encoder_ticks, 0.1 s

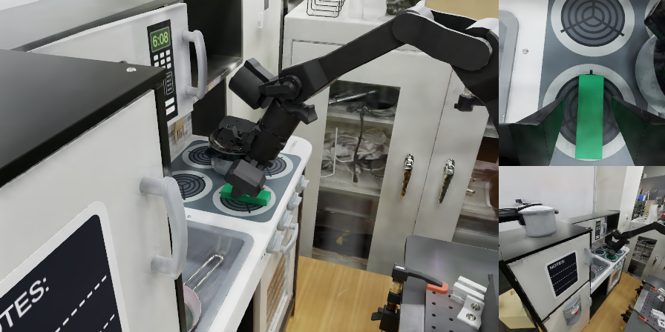R joints -17 125 91 -29 -8 -19, 498 -123 28, 46 2 -89, 7 -100 2, 50. Camera 237 537 477, 30 -81 -50, -94 -35 0
1858,3475,3079,1716,1953,1832,50

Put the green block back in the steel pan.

1846,3451,3085,1671,1935,1839,49
